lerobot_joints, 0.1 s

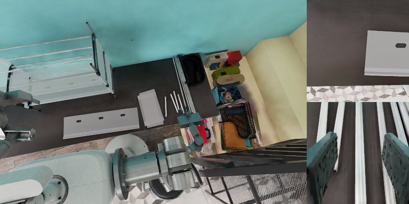R joints 82 -97 -18 -85 66 69 -94, 305 -615 56, 85 1 -53, 2 -100 0, 37. L joints -125 -85 107 -112 -24 140 -30, 483 418 310, 3 -3 -100, 0 -100 3, 94. Camera 70 -319 1260, 27 -5 -96, -20 -98 0
{"right_j1.pos": 82.4, "right_j2.pos": -96.6, "right_j3.pos": -18.1, "right_j4.pos": -84.5, "right_j5.pos": 65.9, "right_j6.pos": 69.3, "right_j7.pos": -94.2, "right_grip.pos": 39, "left_j1.pos": -124.5, "left_j2.pos": -84.7, "left_j3.pos": 106.6, "left_j4.pos": -111.7, "left_j5.pos": -23.6, "left_j6.pos": 139.5, "left_j7.pos": -30.1, "left_grip.pos": 100}

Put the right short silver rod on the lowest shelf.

{"right_j1.pos": 82.3, "right_j2.pos": -95.8, "right_j3.pos": -19.2, "right_j4.pos": -81.6, "right_j5.pos": 67.1, "right_j6.pos": 67.4, "right_j7.pos": -96.0, "right_grip.pos": 23, "left_j1.pos": -124.5, "left_j2.pos": -84.7, "left_j3.pos": 106.6, "left_j4.pos": -111.7, "left_j5.pos": -23.6, "left_j6.pos": 139.5, "left_j7.pos": -30.1, "left_grip.pos": 100}
